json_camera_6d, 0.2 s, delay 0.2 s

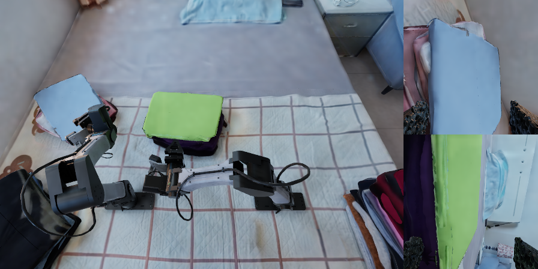R -101 56 781, -1 -73 68, -1 -68 -73, 77. L -514 -33 819, -88 -10 47, -25 -74 -63, 67. Camera 848, -2 -48 -88
{"right": {"position": [-0.101, 0.056, 0.781], "rotation": [-1.000, 0.016, 0.002, -0.012, -0.680, -0.733], "gripper": 0.077}, "left": {"position": [-0.514, -0.033, 0.819], "rotation": [-0.409, 0.668, -0.622, -0.248, -0.737, -0.628], "gripper": 0.067}}

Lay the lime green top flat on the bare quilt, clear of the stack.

{"right": {"position": [-0.101, 0.056, 0.781], "rotation": [-1.000, 0.016, 0.002, -0.012, -0.680, -0.733], "gripper": 0.077}, "left": {"position": [-0.521, -0.049, 0.774], "rotation": [-0.362, 0.722, -0.590, -0.253, -0.685, -0.683], "gripper": 0.050}}
